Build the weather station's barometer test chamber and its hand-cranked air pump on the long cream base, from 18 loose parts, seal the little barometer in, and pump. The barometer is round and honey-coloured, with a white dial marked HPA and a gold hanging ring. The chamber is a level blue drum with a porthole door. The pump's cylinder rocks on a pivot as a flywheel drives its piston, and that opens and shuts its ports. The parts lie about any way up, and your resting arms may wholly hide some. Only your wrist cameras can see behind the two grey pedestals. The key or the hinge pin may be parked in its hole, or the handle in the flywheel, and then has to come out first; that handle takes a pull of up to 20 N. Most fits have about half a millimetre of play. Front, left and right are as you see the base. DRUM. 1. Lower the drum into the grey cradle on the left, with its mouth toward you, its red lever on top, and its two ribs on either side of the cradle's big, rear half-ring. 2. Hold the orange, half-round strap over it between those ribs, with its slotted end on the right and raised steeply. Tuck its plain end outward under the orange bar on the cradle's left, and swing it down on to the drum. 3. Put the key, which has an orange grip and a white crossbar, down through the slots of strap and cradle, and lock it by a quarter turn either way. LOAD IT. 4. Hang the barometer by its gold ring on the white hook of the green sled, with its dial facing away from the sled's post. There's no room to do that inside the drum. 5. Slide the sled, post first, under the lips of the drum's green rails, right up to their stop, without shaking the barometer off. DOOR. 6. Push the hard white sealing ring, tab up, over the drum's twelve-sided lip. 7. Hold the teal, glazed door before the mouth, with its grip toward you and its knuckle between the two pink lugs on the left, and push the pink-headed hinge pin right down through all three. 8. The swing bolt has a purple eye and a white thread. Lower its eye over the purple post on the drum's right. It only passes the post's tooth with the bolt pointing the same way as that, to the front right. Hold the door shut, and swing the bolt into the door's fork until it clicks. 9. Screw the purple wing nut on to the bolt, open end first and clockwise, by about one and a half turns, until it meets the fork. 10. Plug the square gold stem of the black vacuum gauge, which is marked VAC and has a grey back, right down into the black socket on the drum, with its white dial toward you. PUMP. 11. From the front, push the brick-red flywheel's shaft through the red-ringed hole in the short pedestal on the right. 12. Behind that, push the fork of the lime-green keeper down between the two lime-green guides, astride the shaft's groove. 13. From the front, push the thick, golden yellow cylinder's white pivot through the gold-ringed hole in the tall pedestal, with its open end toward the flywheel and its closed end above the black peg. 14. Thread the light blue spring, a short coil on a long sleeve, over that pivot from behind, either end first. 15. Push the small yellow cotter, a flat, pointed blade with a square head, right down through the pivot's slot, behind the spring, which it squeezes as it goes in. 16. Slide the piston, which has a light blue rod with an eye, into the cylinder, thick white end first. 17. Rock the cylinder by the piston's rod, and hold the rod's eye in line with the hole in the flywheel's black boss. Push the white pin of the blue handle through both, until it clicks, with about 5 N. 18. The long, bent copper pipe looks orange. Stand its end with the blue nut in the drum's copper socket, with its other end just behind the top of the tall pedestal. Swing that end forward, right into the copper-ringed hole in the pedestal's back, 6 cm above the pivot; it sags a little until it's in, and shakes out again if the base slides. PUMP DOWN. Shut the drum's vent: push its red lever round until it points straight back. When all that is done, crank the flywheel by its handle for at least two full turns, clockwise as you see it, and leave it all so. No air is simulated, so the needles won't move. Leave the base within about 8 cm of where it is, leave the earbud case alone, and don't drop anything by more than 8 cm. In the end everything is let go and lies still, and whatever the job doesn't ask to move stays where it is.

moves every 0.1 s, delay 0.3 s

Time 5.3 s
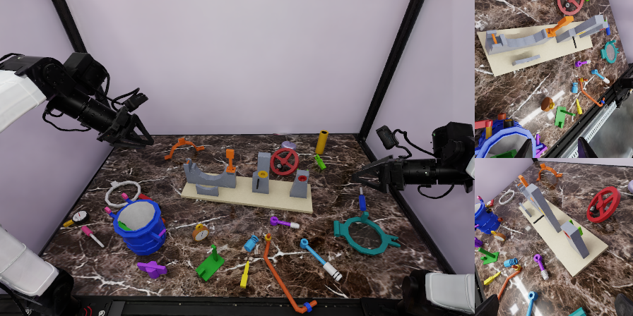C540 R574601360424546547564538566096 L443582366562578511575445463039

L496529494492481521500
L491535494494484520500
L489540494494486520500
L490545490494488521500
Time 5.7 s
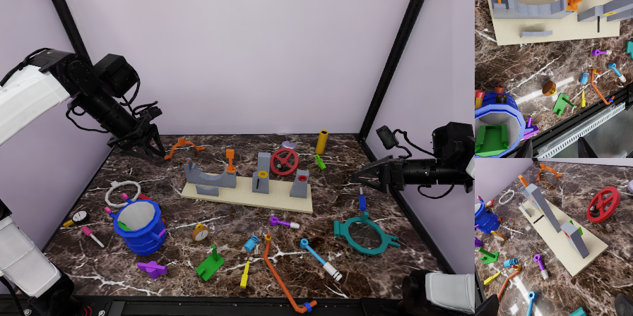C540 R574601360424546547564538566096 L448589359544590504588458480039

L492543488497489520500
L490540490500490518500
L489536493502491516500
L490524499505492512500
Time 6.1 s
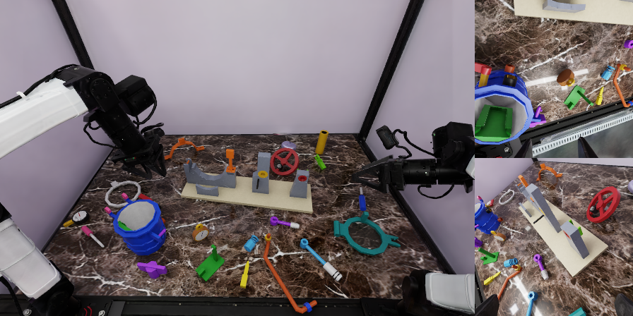C540 R574601360424546547564538566096 L445601353528596496596472491039

L491515501507493510500
L492511502508494509500
L492510501508495508500
L492509502507496508500
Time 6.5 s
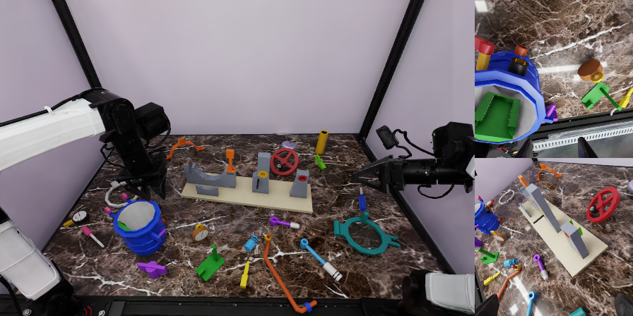C540 R574601360424546547564538566096 L443612347516598490599484497039

L492507504507496507500
L493506505507497507500
L494506504507497507500
L494506503507497507500
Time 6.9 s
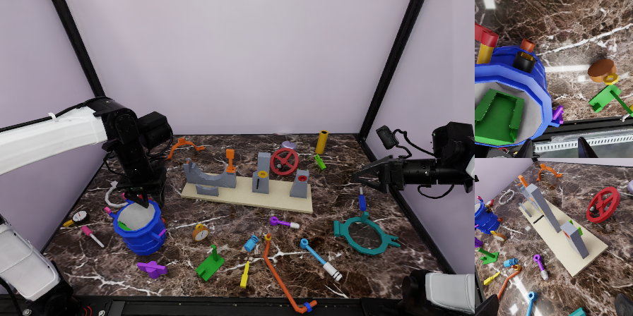C540 R574601360424546547564538566096 L442616345511599490599488498039

L493506503507497506500
L494503505507497505500
L494500507508498505500
L496498508508498504500
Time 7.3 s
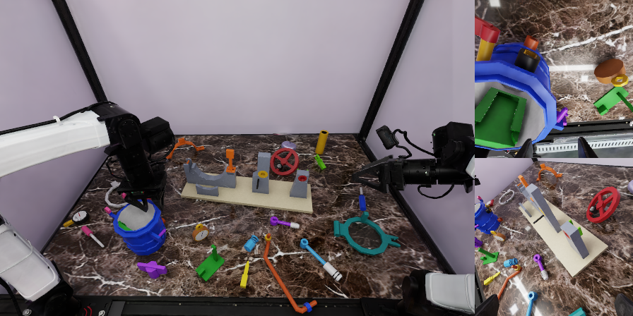C540 R574601360424546547564538566096 L441618344508599489600492499039

L496497508508498504500
L496497508508498504500
L496497507508498504500
L496498507507499504500
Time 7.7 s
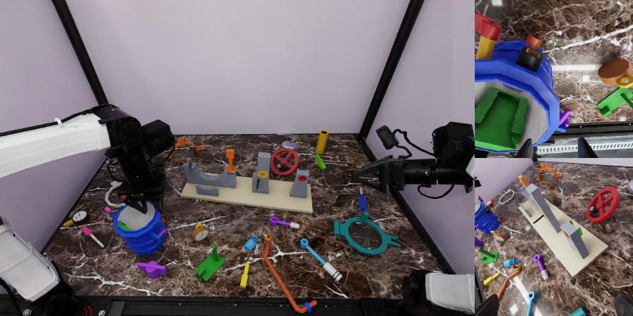C540 R574601360424546547564538566096 L441619343508599489600492500039

L496499506505499503500
L496501504503499502500
L498501503
L499501501
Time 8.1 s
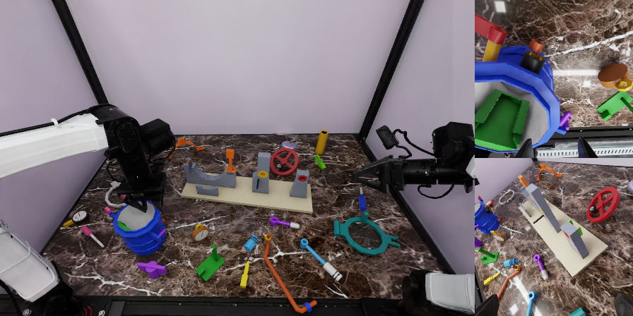C540 R574601360424546547564538566096 L440618345505600495600495500039

hold
hold
hold
L501501501502500500500
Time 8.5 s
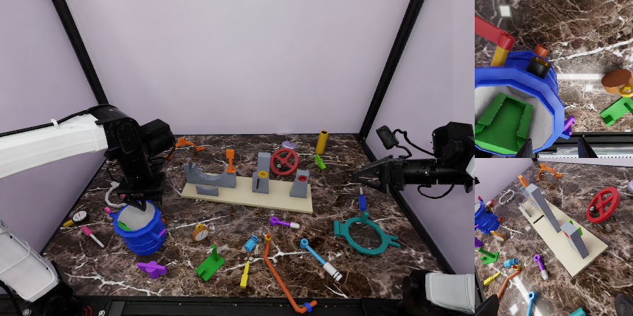C540 R574601360424546547564538566096 L440618345504600496600496501039

L502502502504500500500
L503503500505500500500
L505503497504501500500
L505503498
L503504500
L502508501
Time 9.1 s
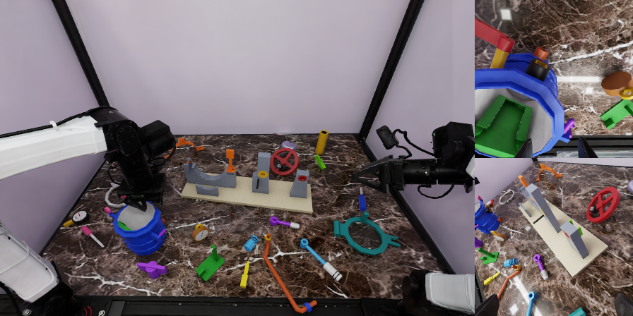C540 R574601360424546547564538566096 L440619345504600500600496500039

L501511501
L502512501
L502511502
L502510503
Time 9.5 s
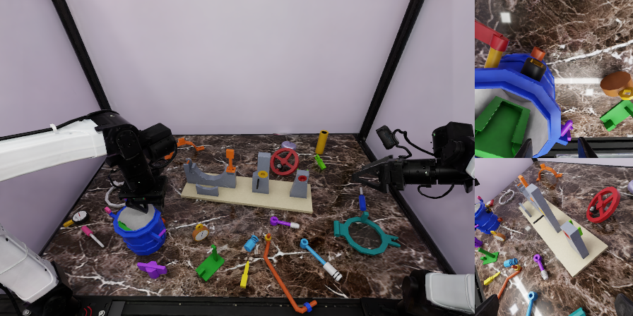C540 R574601360424546547564538566096 L441622345504600500600496500039

L501510503501499499500
L500510502
L499510501500499500500
L499506501
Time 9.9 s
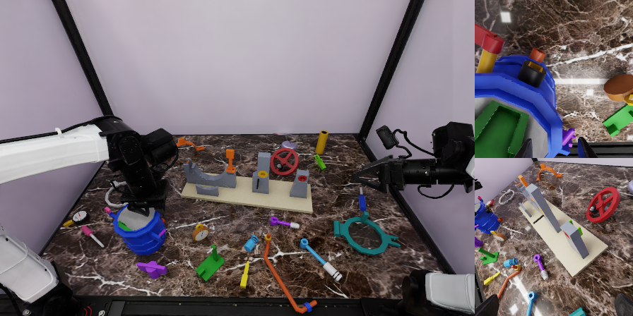C540 R574601360424546547564538566096 L441624345504600500600496500039

L500506501
L499507501
L499506500500500501500
L499503500
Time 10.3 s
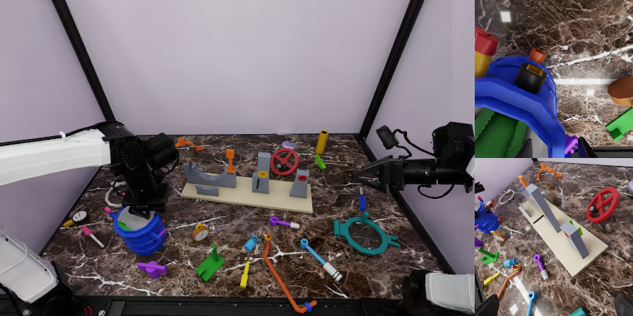C540 R574601360424546547564538566096 L440627345504600500600496500039

L500501501
hold
hold
hold
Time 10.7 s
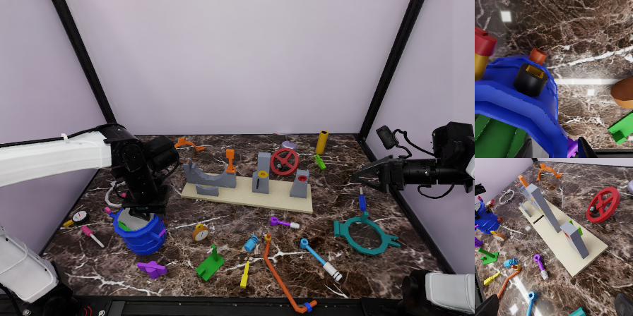C540 R574601360424546547564538566096 L440628345504600500600496500039

L500501501500499500460
L500501501499499500460
L500501500499499500478
L499501499499500500488
L500501499499500500488
L500501499499500500488
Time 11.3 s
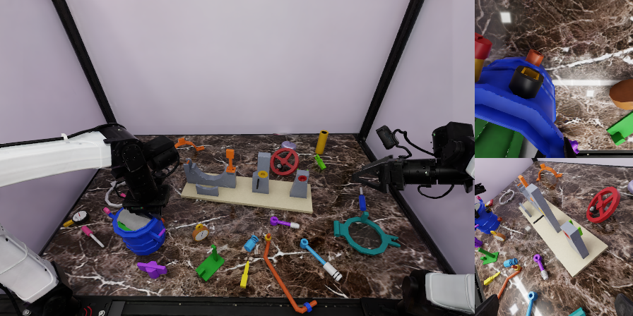C540 R574601360424546547564538566096 L440628345504600501600496500013

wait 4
L498496496498501501490
L497491494497501502490
L497486494497501502490
L497480495
L499476499500500500490
L502473503
L503473504502500498490
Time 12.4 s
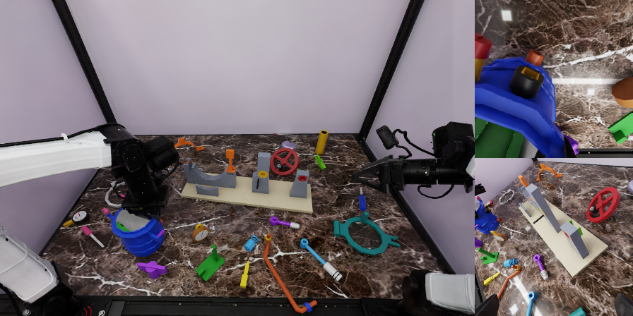C540 R574601360424546547564538566096 L439627344502600498600498500013

L503472504
L502478503
L500484502
L499489501
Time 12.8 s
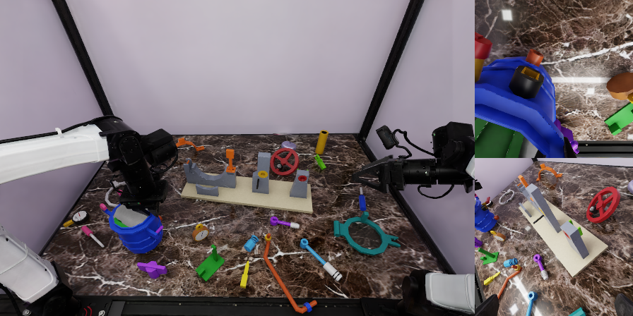C540 R574601360424546547564538566096 L440622345504600500600496500013

L499490501
L500490502
L501490502
L501492502
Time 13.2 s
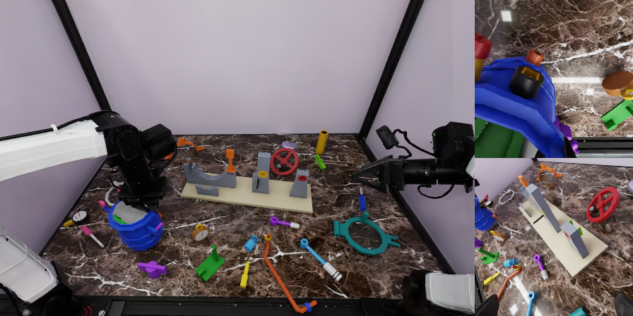C540 R574601360424546547564538566096 L440620344504600499600496500013

L500495502
L499498500
hold
hold
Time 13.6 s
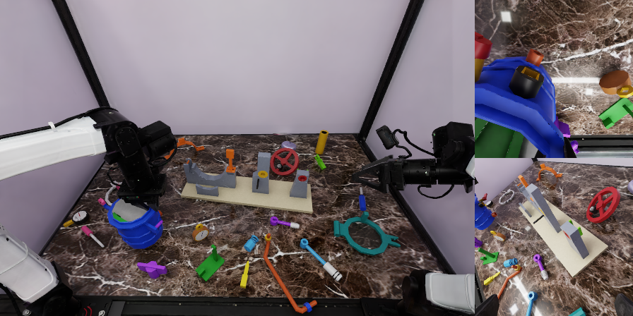C540 R574601360424546547564538566096 L441618345504600500600496500013

hold
hold
L504481507508502498490
L507462513515505496490
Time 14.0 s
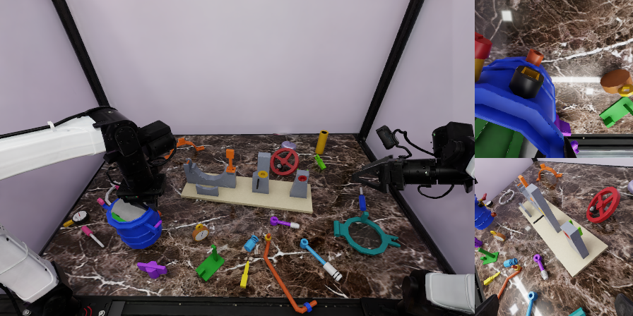C540 R574601360424546547564538566096 L440618345504600500600496501013

L509447519522506495490
L507442521527507495490
L508449522529508496490
L510457524529507496490
L516468531530506496490
